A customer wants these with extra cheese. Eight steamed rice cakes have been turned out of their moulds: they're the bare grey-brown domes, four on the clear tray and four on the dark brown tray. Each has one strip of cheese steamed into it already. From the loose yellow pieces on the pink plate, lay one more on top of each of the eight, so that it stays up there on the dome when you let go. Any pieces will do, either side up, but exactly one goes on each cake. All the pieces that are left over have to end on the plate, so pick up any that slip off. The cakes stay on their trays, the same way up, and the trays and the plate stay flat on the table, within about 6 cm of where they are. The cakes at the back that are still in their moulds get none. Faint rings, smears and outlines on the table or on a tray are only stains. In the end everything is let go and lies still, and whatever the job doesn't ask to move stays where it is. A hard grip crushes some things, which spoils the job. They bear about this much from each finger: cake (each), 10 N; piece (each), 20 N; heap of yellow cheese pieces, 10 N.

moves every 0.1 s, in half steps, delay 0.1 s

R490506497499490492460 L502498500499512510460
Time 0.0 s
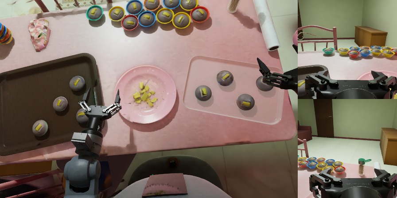C574 R569656328467529590594500534103e595661175 L438692317509526596600500490104e430669155

R483512494500478482460 L504494499498524518460
R473522491500464470460e593422514 L504488501496540532460e364478523
R465532488497454461468e611404530 L508484501495552542467e335466542
R462538485495450459480 L506480503496558546479
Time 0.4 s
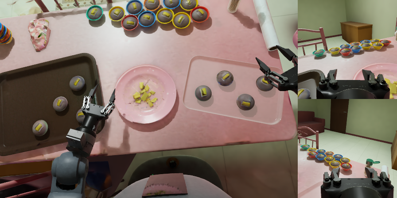C574 R563660326452537580581482556053e607651179 L440691316529533590591518464053e412665160

R463534487497450459489 L508482501496558546489
R465532488497450459500 L504486502496556546500
R463532487497450457500 L506488501496556546500
R463534487497450457500 L506488503496556544500
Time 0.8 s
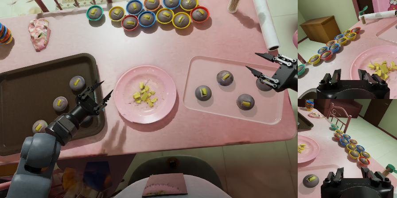C574 R555667323441555559547464581043e624634193 L442688316551549571558542430043e383654176

R459532487499448460500 L508490503494556544500
R461530489499448460500 L508492503496556546500
R463530489497448459500 L510492503496556546500
R463530489497450459500 L510496503496556544500
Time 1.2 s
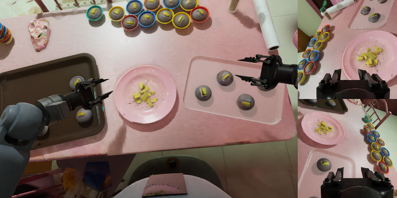C574 R546673320441573535502458591043e633612215 L445686315556569545509549413043e367642200

R463530487499450458500 L509496507496556544500
R462530485499448458500 L511498507496556544500
R462532485497448457500 L517498510497556542500
R462534485497448459500 L515504508497556542500e528498631
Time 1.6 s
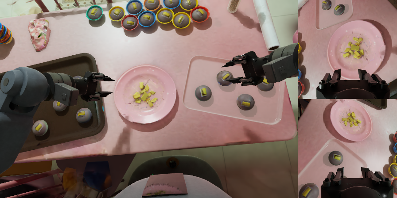C574 R538679317458589515457466583043e628584243 L447687315544587520458540419043e366639225

R461532487497448459500 L513506508497556542500e510442626
R463532487497448457500 L505510507496558544500
R461530487497448459500 L503510504496558546500
R463526489498454466500 L501508504495550540500e523376608
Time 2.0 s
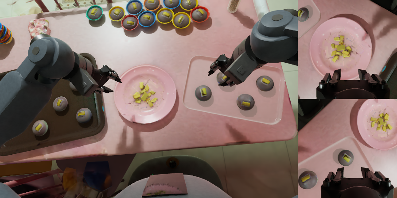C574 R531685315483599502422485560043e610566268 L450689315520598503419519444043e371628249

R469524492500460470500 L499506506497542536500
R479516493499472478500 L495506507499528526500
R485512494498482486500 L500504502498520516500e523448541
R492506499499492494500 L496502501499510508500e510468519
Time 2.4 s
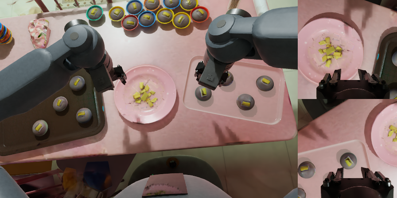C574 R526689313500600499409500542043e594561280 L450691316502600499406501465043e375613264

R496502499
hold
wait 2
L519504496500504500493
L537506491500508500493
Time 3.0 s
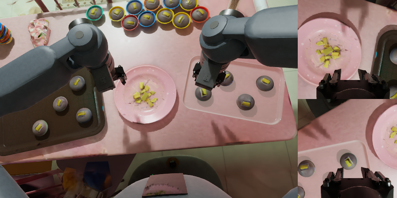C574 R526689313500600499409501541043e592561282 L451691316500600499406500467041e377609267

L554530485500512500495e530486534
L559554481500516500500e537486541
L540562485500516502500
L526562489498512502500
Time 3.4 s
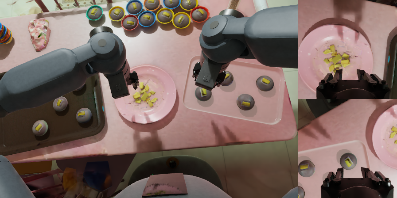C574 R526689313500600499409501541043e592561282 L462699313500600500403500477036e382609272

L513550492498508500500
L507534495498506500500e514478514
L502516498e511470511
L498502504
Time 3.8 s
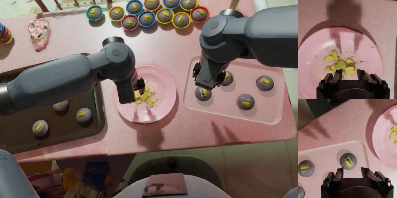C574 R526689313500600499409501541043e592561282 L464707312500600499402500482036e385609275

hold
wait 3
L500512502500504500500
L498526504500508500500
L496532499500506500500
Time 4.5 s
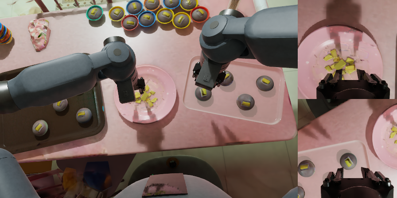C574 R526689313500600499409501541043e592561282 L464709313500600499401500484036e386607276

L498528498e509488509
L500518498e511480509
L496508503
L498504502500502500495
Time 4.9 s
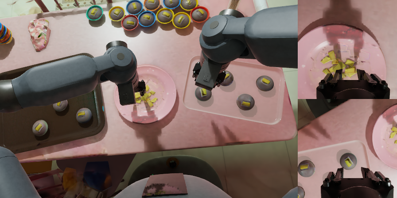C574 R526689313500600499409501541043e592561282 L464713313500600499401500485036e387607277

L500502500500502500495
L500500500500500500494
L500500502500500500494
L498500502500500502494
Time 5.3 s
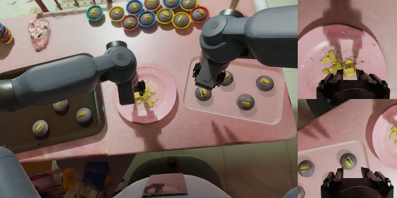C574 R526689313500600499409501541043e592561282 L464713313500600499401500486029e387606277

L500500500500500500494
L500500500500500500494
L498500500500500500494
L498500500500500500494
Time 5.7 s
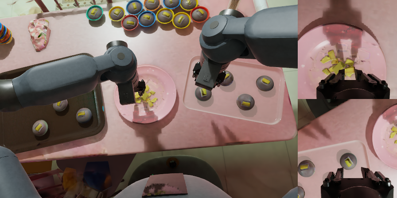C574 R526689313500600499409501541043e592561282 L464713313500600499401500486025e387606277

L498500500500500500495
L500500500500500500495
L498486500500500500507
L496472501
L469438518502484500500
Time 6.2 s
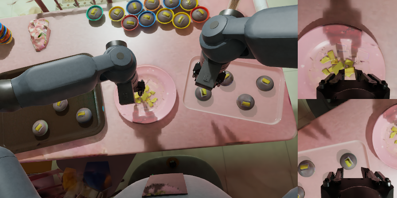C574 R526689313500600499409501541043e592561282 L463711313500600498401500486025e386604276

L446412531502468500500e468442468
L441416537502460500500e470440468
L448432532502462500500
L470466516500478500500
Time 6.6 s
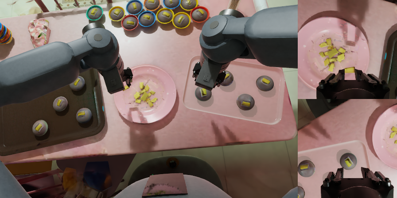C574 R526689313500600499409501541043e592561282 L452695318500600498407500462025e381596271

L491488509502492500500
hold
hold
hold
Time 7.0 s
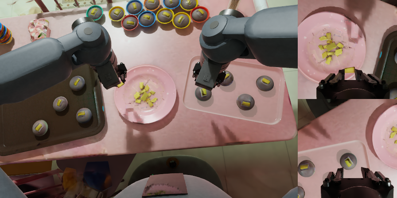C574 R526689313500600499409501541043e592561282 L451694319501600499409500459025e379595269

hold
R477500503500506500483 L481500490
R453500504500512500483 L464500479
R416506508498518502488 L436502462
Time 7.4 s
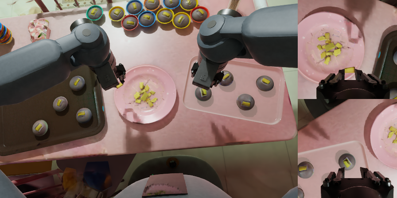C574 R521689313500600499411501545029e587562285 L448694317500600499409500458025e376595265

R396512509498524502500 L420502450e447484425
R386520512498526502500 L412506445e446486415
R388526512498526504500 L416504447
R394542513498526504500 L416510445
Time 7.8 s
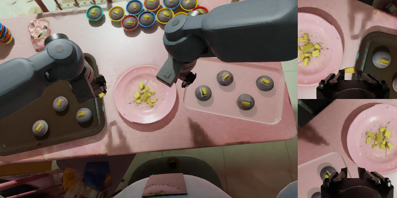C574 R499693315498600496421501561026e572567294 L430695307500600499409500459025e366594249

R398552513498528502500 L416514445
R418560510496524501500 L428518451
R435562508498520504500 L439520458
R463550507498516502500 L459518473
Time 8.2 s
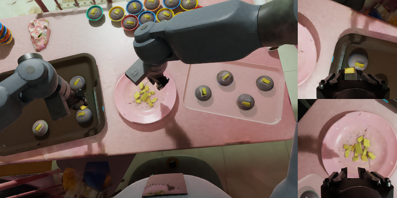C574 R482704317495600495432500574026e559577302 L414698298500600499409500459025e359597233

R476536501498510500500 L474514481
R489516505500506500500e497526506 L489508491
R496506499e504516502 L497504496
hold
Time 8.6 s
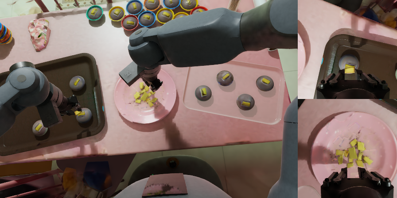C574 R479709317495600494435501576026e556583304 L411700295500600499409500459025e358598227

hold
hold
R500516498 L501514496
R501532494 L501528494
R501538492 L501530494
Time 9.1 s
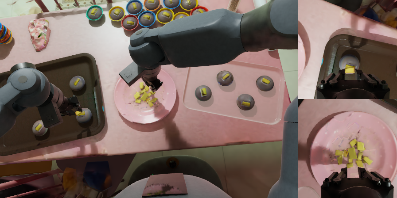C574 R479711316495600494436501577026e556585304 L411703295500600499409500459025e358599227

R501534494 L500526498
R500524498 L500518502
R500516500 L500512500
R500506502502502500495 L500504502498500500514
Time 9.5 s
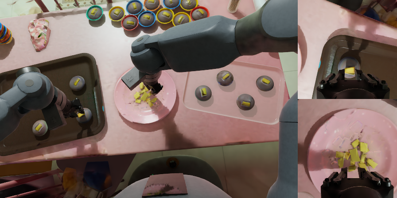C574 R479716316495600494436501577026e555588305 L411706295501600499409500459025e358599228

R500502500502502500495 L500502502498500500510
R500502498500500500494 L500500502500500500507
R500502498498500500494
R500500498500500500494
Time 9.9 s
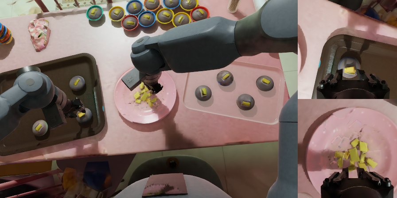C574 R479717316495600495436501577019e555589305 L411707295501600499409500459034e358599229

R500500498500500500494
R500500498500500500494
R500500502500500500495
hold
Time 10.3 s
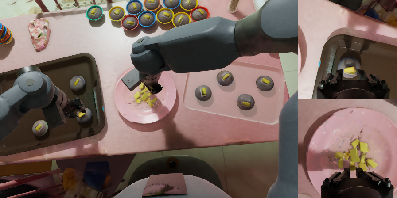C574 R479717316495600495436501577015e555589305 L411707295501600499409500459034e358599229

hold
R500500498500500500507
R504484501 L500492500
R506468501 L500482500
